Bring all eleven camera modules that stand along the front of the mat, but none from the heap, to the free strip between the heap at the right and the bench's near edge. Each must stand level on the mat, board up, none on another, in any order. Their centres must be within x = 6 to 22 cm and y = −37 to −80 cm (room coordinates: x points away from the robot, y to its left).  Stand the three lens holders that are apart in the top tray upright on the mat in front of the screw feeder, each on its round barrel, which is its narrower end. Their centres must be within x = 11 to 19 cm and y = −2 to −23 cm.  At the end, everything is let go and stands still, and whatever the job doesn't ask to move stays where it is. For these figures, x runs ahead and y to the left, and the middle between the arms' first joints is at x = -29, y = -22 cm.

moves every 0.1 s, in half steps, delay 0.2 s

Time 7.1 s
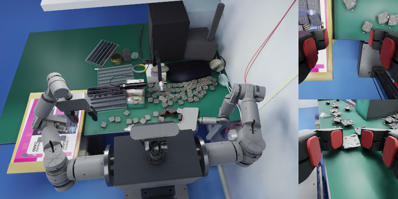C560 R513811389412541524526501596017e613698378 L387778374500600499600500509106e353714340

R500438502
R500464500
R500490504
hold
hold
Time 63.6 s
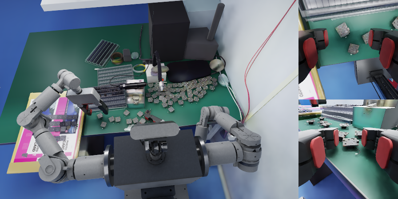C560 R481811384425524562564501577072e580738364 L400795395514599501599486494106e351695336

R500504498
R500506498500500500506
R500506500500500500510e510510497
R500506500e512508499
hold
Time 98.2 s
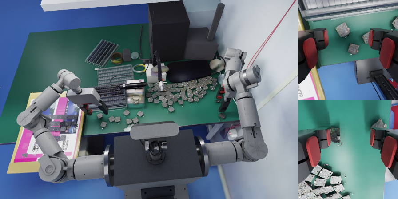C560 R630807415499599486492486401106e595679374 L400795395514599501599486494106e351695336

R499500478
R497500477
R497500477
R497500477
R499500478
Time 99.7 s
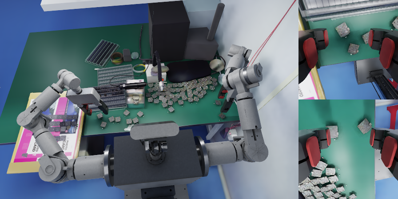C560 R629795410499599487492487401106e593671372 L400795395514599501599486494106e351695336

R372548406476530535500e523522513
R259552341456554567500e540540519
R181498322437572587500e556556523
R304476402459544554500e537536514
R312420438457544557500e541540511
R254340451436566585500e559556513
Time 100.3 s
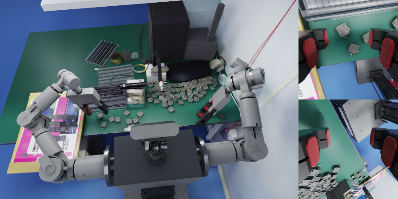C560 R576799378443575466472443423106e601680375 L400795395514599501599486494106e351695336

R289288493431566591500e563560509
R379306538449550573500e552548504
R451378541471530545500e534528500
R486454516490512517500e514512500
R498492504
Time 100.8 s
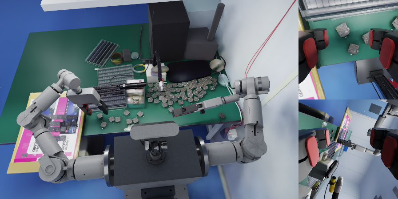C560 R534757378402507484498405469106e612690377 L400795395514599501599486494106e351695336

hold
hold
hold
R488502501496502504500e496510502
R455500505489506511500e485530504
R414500510478512520500e467550506
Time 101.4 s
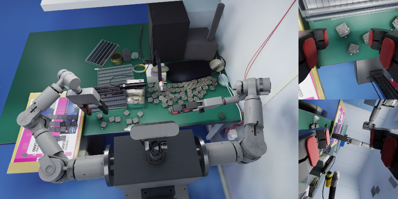C560 R533756378401505486499404471106e612694377 L400795395514599501599486494106e351695336

R379498516465518526500e453574505
R357498521450524532500e442596499
R349500531437532539500e435614488
R356512540423538539500e431624474
R374536544411540538500e428628457
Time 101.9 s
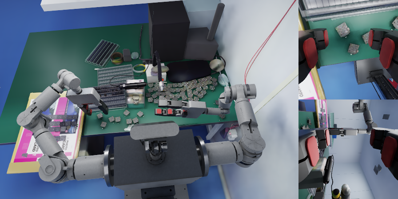C560 R497755385404475514527405513106e599716374 L400795395514599501599486494106e351695336

R396562548403544537500e430626441
R419596537397544534500e434620428
R442624517396544530500e439606420
R459642491398540524500e445588417
R468640462407534521500e455568424
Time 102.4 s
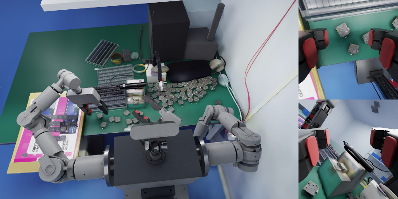C560 R476774394427484566564451558106e584742362 L400795395514599501599486494106e351695336

R478628447421528517500e464554431
R486598448440520511500e474536449
R490558463465512506500e485520470
R496520485488504503500e493508487
R500504496
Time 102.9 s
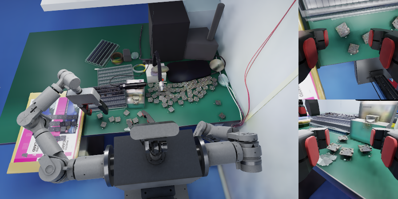C560 R470803383444524579582500558106e575756347 L400795395514599501599486494106e351695336

hold
hold
hold
R498508500
R496516500
R496518500
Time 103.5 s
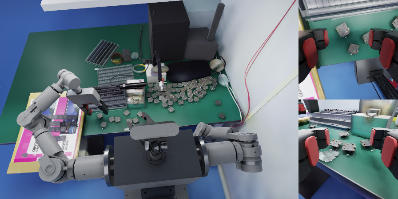C560 R470804384444524580582501557106e575757345 L400795395514599501599486494106e351695336

R496514500
R498512500e512516487
R500514498e514518486
R498514498
R500512500
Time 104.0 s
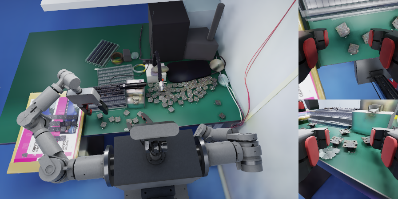C560 R469808383444523579582501558106e575759343 L400795395514599501599486494106e351695336

R500510500
R500508500
R500508498
R500508500e511512489
R500508500e514514487
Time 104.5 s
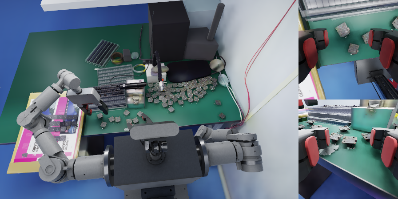C560 R470811384444524579582501557106e577760342 L400795395514599501599486494106e351695336

R500508498
R500506500
R498502502
R498502504
R498502504
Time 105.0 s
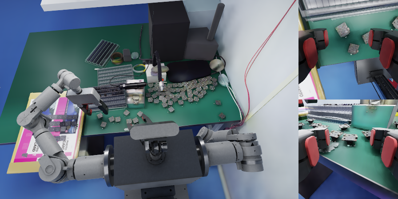C560 R470812384444524579582501557106e578762340 L400795395514599501599486494106e351695336

R498502504
R498502504e509508493
R498502504e511510491
R498500504
R496502502
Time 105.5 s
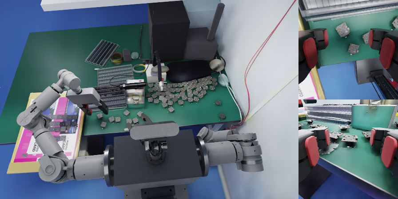C560 R469812385444524579582501557106e579762340 L400795395514599501599486494106e351695336

R498502504
R498502504
hold
hold
hold
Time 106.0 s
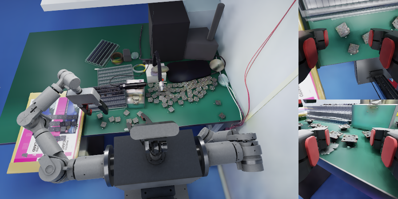C560 R468813385444523579582501557106e579763340 L400795395514599501599486494106e351695336

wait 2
R500500500500500500460
R500500500500500500460
R500500500500500500460
R498500500500500500460
R500500500500500500472
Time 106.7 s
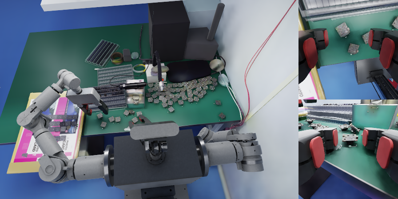C560 R468813385444524579582501558039e579763340 L400795395514599501599486494106e351695336

R500500500500500500494
Re509508491
Re509510491
R500474498
R500448500
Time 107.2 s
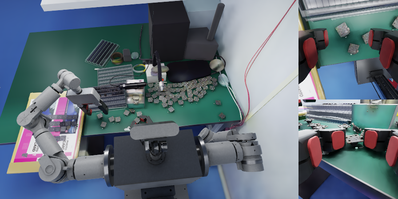C560 R468813386444524579582501557010e580763340 L400795395514599501599486494106e351695336

R502434502
R502432502
R500460504
R500488504
hold
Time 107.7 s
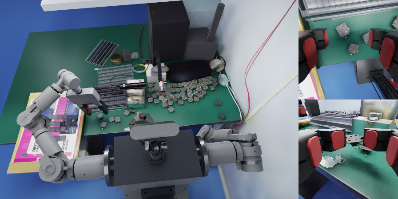C560 R468799385444524579582501558010e580761343 L400795395514599501599486494106e351695336

hold
hold
hold
hold
hold
hold
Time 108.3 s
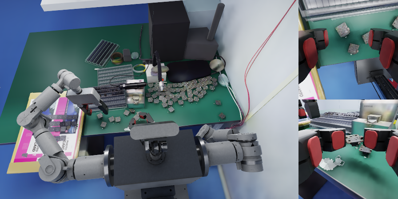C560 R468799385444524579582501557011e580761344 L400795395514599501599486494106e351695336

R513504506e506500503
R548516516504504500497e521500509
R593526529506508503497e541500515
R634528542508512503497e559496525
R668524548511512505497e575492529
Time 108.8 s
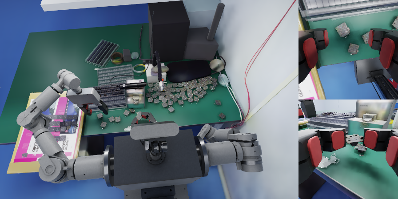C560 R478802388446522581583501555011e586760346 L400795395514599501599486494106e351695336

R693514553511512505497e589484533
R707498553511512507497e597478534
R708482547511510509497e597472528
R703470540511508511497e596466523
R684460532509508511497e587466516
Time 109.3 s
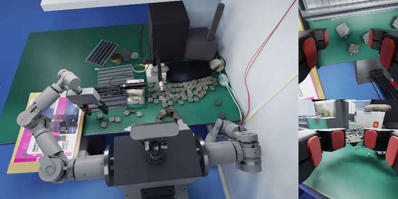C560 R529804401454510588589501546011e607756353 L400795395514599501599486494106e351695336

R653456520505506509497e573466513
R613462513503504506497e555472509
R568476508e534482504
R526490503e512494499
R504498500
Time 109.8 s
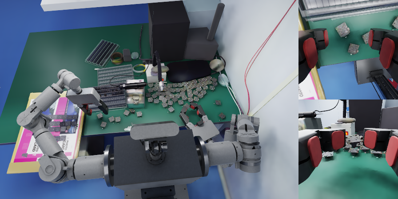C560 R564794406458502591590505542011e624749356 L400795395514599501599486494106e351695336

hold
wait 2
R514506502498502502497e504498500
R552522506488504499497e513482508
R601540514479510493497e526462519
R651546518475518489497e536450520
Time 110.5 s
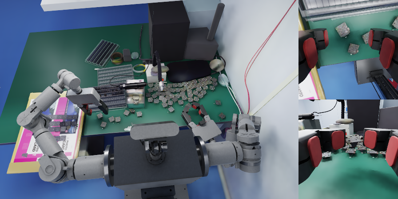C560 R568796406458506591591508542011e627745357 L400795395514599501599486494106e351695336

R691536518473524487497e542440521
R714520513476530485497e544436517
R713500507482532484497e541442511
R679486499487530486497e534454504
R615484497495520491497e522472501
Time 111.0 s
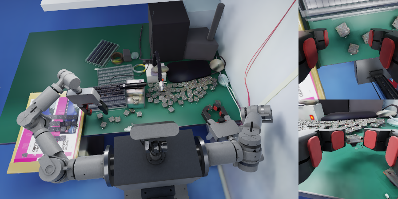C560 R617804409481531593598505518011e635733361 L400795395514599501599486494106e351695336

R542492499498508496497e508490499
R508500499
hold
hold
hold
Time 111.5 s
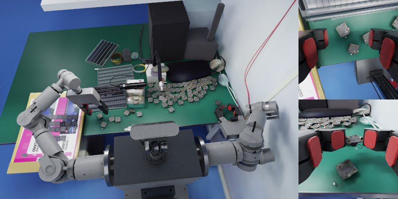C560 R632802409492534594600501509011e639728362 L400795395514599501599486494106e351695336

R498512500
R496524500
R498518500
R498516500e513504491
R498524500e514508487
R498516500
R498518500
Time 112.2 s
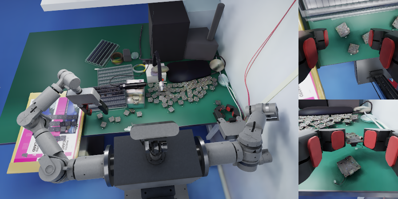C560 R631807409491534594600501509011e639730361 L400795395514599501599486494106e351695336

R496524502
R498518500
R500508498
R500506500e515498492
R500506500e517498492
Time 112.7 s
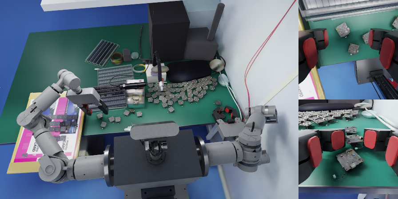C560 R630811409492534594600501509011e640733359 L400795395514599501599486494106e351695336

R502506500
R500502500500500500540
R500498498500500500540
R500492496500500500540
R501490494500500500532
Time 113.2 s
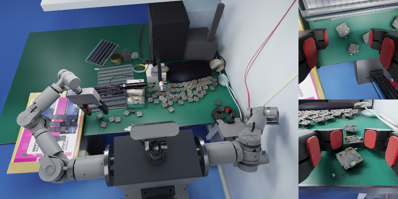C560 R630812409492533594600501509050e642732358 L400795395514599501599486494106e351695336

R500484496500500500526e519488496
R500480496e523482495
R500466496500500502509
R500452498
R500444500502500500529
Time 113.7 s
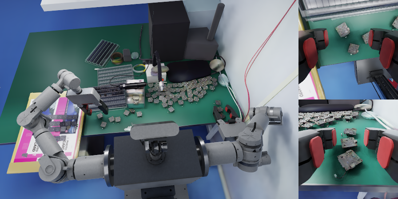C560 R630807408491534594600501509081e645729358 L400795395514599501599486494106e351695336

R500442500502500498540
R500464502500500500508e520464498
R500490502e517480496
hold
hold
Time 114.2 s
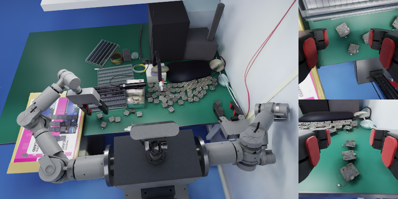C560 R631797408491533594600501509106e648722359 L400795395514599501599486494106e351695336

hold
R475506503502496500500e492508503
R408516509504484502500e466532512
R326526508507472507500e433560518
R263526498513468514500e408588513
R227516478514470518500e389602501
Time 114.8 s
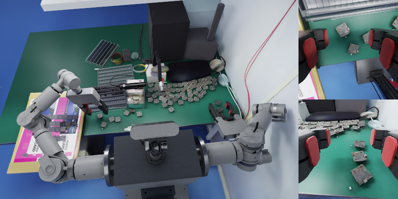C560 R612800409481530593598502520106e640729360 L400795395514599501599486494106e351695336

R229496460514476520500e379602484
R252478451513486524500e379596470
R302466453510496521500e392580459
R356466461506500517500e414556462
R418478474503502510500e449532474
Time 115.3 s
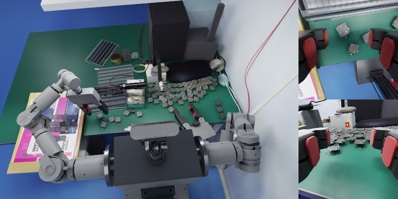C560 R543797399460512591591517538106e614751357 L400795395514599501599486494106e351695336

R471492491e481512488
R496498500
hold
hold
hold
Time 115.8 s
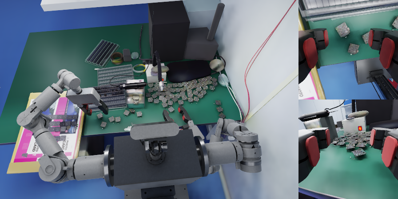C560 R536795397461510591591519537106e602757352 L400795395514599501599486494106e351695336

R470506498500498496500e484504498
R393520500503494488500e443510489
R312532502502492482500e400514476
R266534503496492479500e373510467
R266530501490494479500e372500459
R310520502488496480500e392492461
R381512498489498489500e433492474
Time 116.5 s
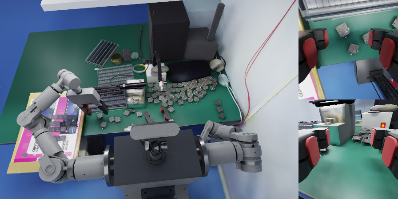C560 R490802399458517589591503542106e584758348 L400795395514599501599486494106e351695336

R452506496494500497500e471496487
R492502499
hold
hold
hold
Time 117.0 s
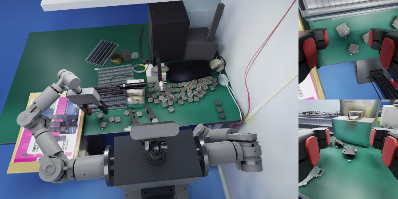C560 R475803399459524588591501542106e571757343 L400795395514599501599486494106e351695336

hold
R498508500500502500500
R498514502500506500500
R500516502500506500500
R498514500500506500500
R498512500e497516473
R498512500e506516481
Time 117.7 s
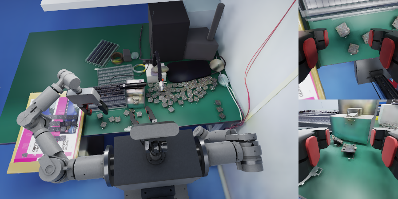C560 R475806400463523590592501538106e570759339 L400795395514599501599486494106e351695336

R496510498
R498508500
R500510500
R500508498
R500506498
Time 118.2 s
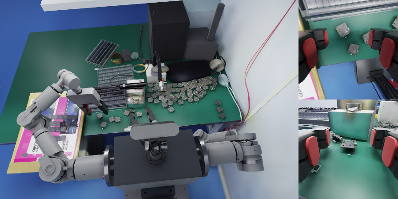C560 R475809400463524590593501537106e570761336 L400795395514599501599486494106e351695336

R500506500e510512487
R500504500e510514487
R498502500
R498506500
R500506500
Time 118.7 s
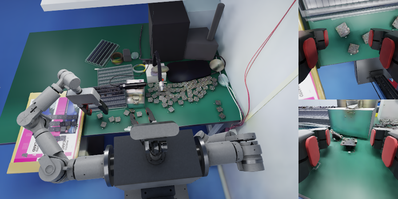C560 R475811399463524590593501538106e571763334 L400795395514599501599486494106e351695336

R500504500
R500504500
R498504500e508510487
R498504500e508512487
R498504498
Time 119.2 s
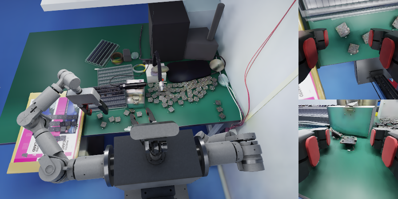C560 R475812399463524590593501538106e571763334 L400795395514599501599486494106e351695336

R502506500
R500504500
R498504500
hold
hold
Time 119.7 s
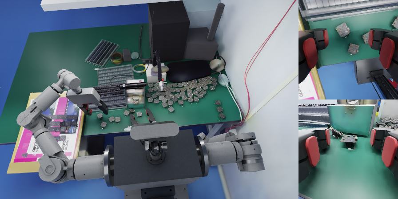C560 R475813399463523590593500538106e572764332 L400795395514599501599486494106e351695336

hold
hold
R500500500500500500460
R500500500500500500460
R500500498500500500460
R502500500500500500460
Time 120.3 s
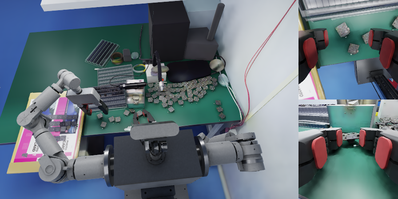C560 R475813399463523590593501538072e572764332 L400795395514599501599486494106e351695336

R500500500500500500470
R500500500500500500494
Re507508491
Re507510489
R500474498
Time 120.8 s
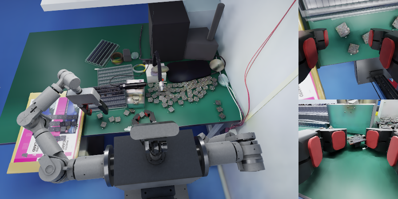C560 R475813400463523590593501537010e573764332 L400795395514599501599486494106e351695336

R500448500
R500434502
R500430502
R502460502
R504488504
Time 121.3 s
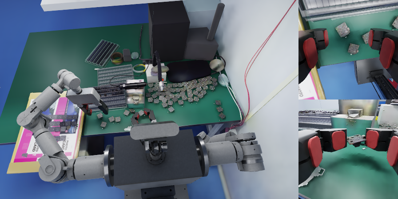C560 R474801398463524590592501538010e573764334 L400795395514599501599486494106e351695336

R502498504
hold
hold
R504498502498502502497e500500500
R507494505495502505497e498492514
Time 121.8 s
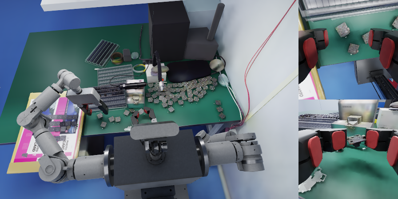C560 R475799399463524590593501538010e573762337 L400795395514599501599486494106e351695336

R511492507491504509497e497480530
R521492507487506511497e493468543
R534496506485506510497e495458556
R542498503483504506497e495448562
R558502505484506502497e495440564
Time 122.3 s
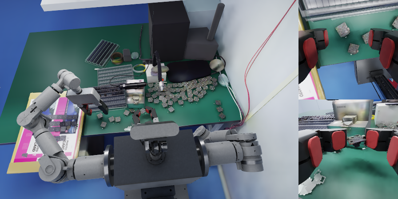C560 R479798400464529589593512534010e572756344 L400795395514599501599486494106e351695336

R576504507486508498497e493434560
R593502511491508493497e493430556
R605496516493510487497e494430550
R612486523498510484497e495432542
R610482527502510482497e496436536
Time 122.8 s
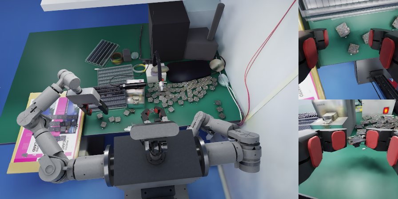C560 R500798402472540587596512526010e571740359 L400795395514599501599486494106e351695336

R597476528506510485497e495446526
R576478521503508488497e498460518
R545484513503504492497e501476512
R518494504e502490504
hold
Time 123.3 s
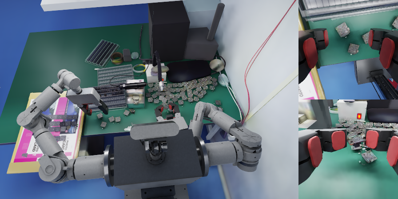C560 R522793408483541590598500519010e570728366 L400795395514599501599486494106e351695336

hold
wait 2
R508504503498502500497e502498502
R535514510498510500497e504500502
R569526514496522500497e504504500
R603534518496532500497e506506501
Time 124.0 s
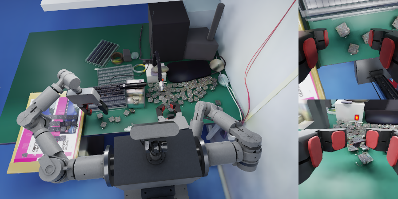C560 R525795408485542590599500516011e571727366 L400795395514599501599486494106e351695336

R631538517498540498497e508508501
R653534514500546496497e508508501
R669526504502550496497e510508501
R676516490504552496497e512508501
R678504479508552497497e512510501
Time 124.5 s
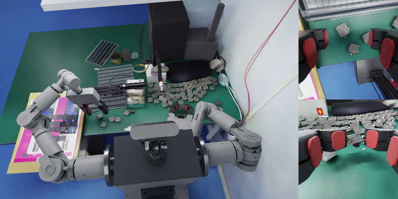C560 R561803412520542588598499478011e572729366 L400795395514599501599486494106e351695336

R667492469511550495497e512510501
R652482459513546493497e510510499
R628476457513540493497e506508499
R606476458511532493497e506506501
R574480466511524495497e504506498
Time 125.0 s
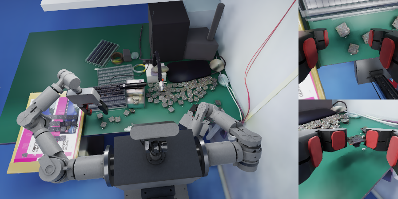C560 R603801403558532574579500438011e575731366 L400795395514599501599486494106e351695336

R543486479506514497497e502504498
R515494492e502500500
hold
hold
hold
